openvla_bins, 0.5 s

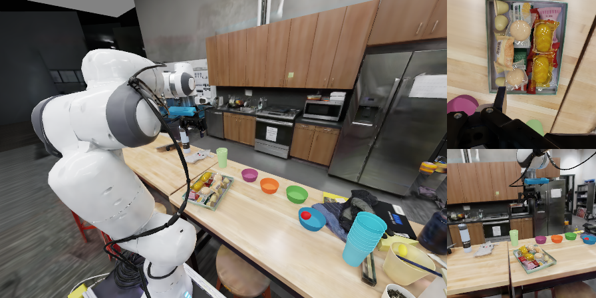R -152 -65 820, 7 89 45, -91 -13 40, 88. Camera 701, -5 -90 -44

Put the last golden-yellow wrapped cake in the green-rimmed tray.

128 128 128 129 128 128 255
